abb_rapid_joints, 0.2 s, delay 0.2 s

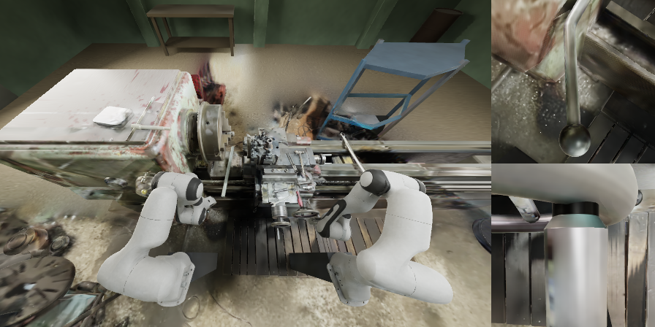R joints -16 65 5 -150 -4 211 35, 252 -459 -180, -4 12 -99, -1 -99 -12, 9. L joints -12 71 2 -129 -6 204 4, 368 407 -232, 7 6 -100, 57 -82 -1, 7. Camera 62 85 962, 53 0 -85, 0 -100 0
T_ROB_R: MoveAbsJ [-15.9,64.5,4.9,-149.8,-4.0,210.7,35.4], vmax, fine, tool0;
T_ROB_R: g_MoveTo 8.8;
T_ROB_L: MoveAbsJ [-12.3,70.7,1.7,-129.5,-6.0,203.6,3.8], vmax, fine, tool0;
T_ROB_L: g_MoveTo 7.2;

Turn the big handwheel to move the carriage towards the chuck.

T_ROB_R: MoveAbsJ [-5.9,59.5,11.0,-153.9,3.9,210.6,41.4], vmax, fine, tool0;
T_ROB_R: g_MoveTo 6.2;
T_ROB_L: g_MoveTo 8.3;
